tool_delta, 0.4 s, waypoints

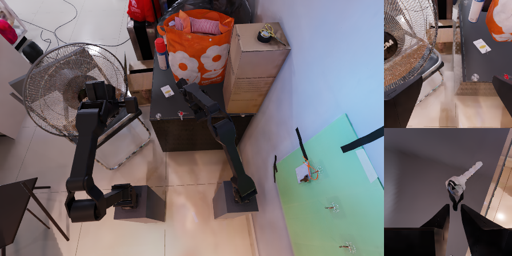R 32 890 598, 28 92 27, 35 16 -92, 14. L -310 639 461, -4 68 73, 100 -1 6, 86. Camera 911, -1 88 47, 100 1 0

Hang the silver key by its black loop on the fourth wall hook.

R498500503500500499501 L500500500
